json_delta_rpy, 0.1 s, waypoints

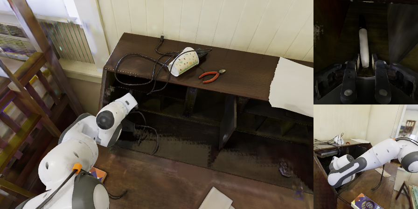R 864 179 14, 75 2 -66, 3 -100 0, 28. Camera 265 -81 866, 58 11 -81, 19 -98 0

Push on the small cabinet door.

{"arm": {"position": {"x": 2.9, "y": 0.3, "z": 7.1}, "rotation": {"roll": 0.1, "pitch": -0.9, "yaw": 0.0}, "grip": 0.32}}
